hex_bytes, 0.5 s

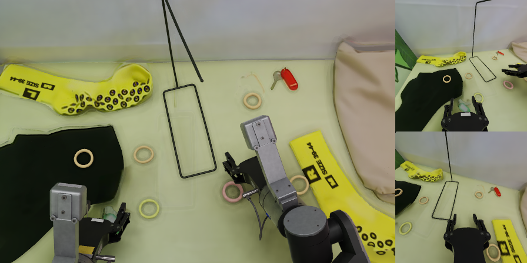R 79 800 292, -27 64 72, 94 0 35, 52. L -176 778 180, 8 64 76, 99 0 -11, 57. Camera 851, -1 92 39, 100 1 0

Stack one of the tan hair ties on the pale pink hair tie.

96D98B9E17DE7F283040580080080080080080033E
